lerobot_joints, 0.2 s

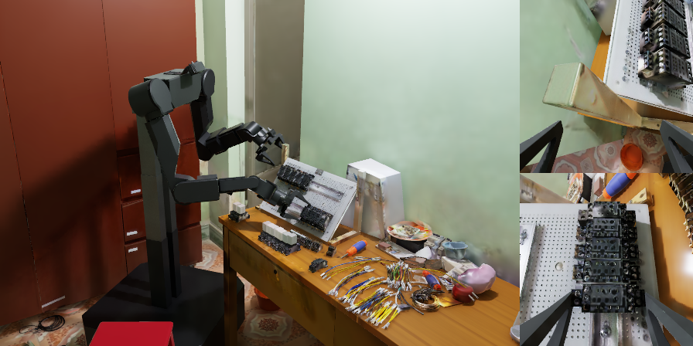R joints -21 0 28 -75 -77 -35 -2, 556 -49 82, 87 16 -47, -33 -52 -78, 69. L joints -5 -19 -5 125 2 -14 -66, 373 216 205, 78 -3 -62, -35 -85 -39, 99. Camera 970 -1741 874, -31 89 -34, 94 33 0
{"right_j1.pos": -20.5, "right_j2.pos": 0.3, "right_j3.pos": 28.3, "right_j4.pos": -75.0, "right_j5.pos": -77.0, "right_j6.pos": -34.9, "right_j7.pos": -1.6, "right_grip.pos": 69, "left_j1.pos": -4.9, "left_j2.pos": -19.4, "left_j3.pos": -5.4, "left_j4.pos": 124.9, "left_j5.pos": 1.9, "left_j6.pos": -14.0, "left_j7.pos": -65.6, "left_grip.pos": 99}

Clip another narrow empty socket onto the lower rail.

{"right_j1.pos": -21.0, "right_j2.pos": 0.0, "right_j3.pos": 28.5, "right_j4.pos": -74.4, "right_j5.pos": -77.1, "right_j6.pos": -36.1, "right_j7.pos": -1.0, "right_grip.pos": 55, "left_j1.pos": -4.9, "left_j2.pos": -19.4, "left_j3.pos": -5.4, "left_j4.pos": 124.9, "left_j5.pos": 1.9, "left_j6.pos": -14.0, "left_j7.pos": -65.6, "left_grip.pos": 99}
